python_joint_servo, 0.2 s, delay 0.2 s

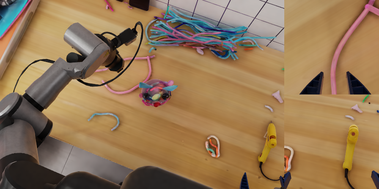R joints 49 -28 -12 -130 106 -29 41, 243 -317 141, 78 22 -58, 26 -96 -1, 102. L joints -34 37 -21 -76 -135 -73 -78, 470 250 53, 27 -15 -95, -48 -87 0, 29. Camera 122 25 1164, 23 9 -97, 36 -93 0
right.servo_j([0.862, -0.493, -0.210, -2.263, 1.844, -0.508, 0.714])
right.gripper.move(0.102)
left.servo_j([-0.595, 0.651, -0.369, -1.325, -2.363, -1.270, -1.360])
left.gripper.move(0.029)

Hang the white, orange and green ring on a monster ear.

left.servo_j([-0.613, 0.718, -0.420, -1.379, -2.304, -1.280, -1.416])
left.gripper.move(0.030)
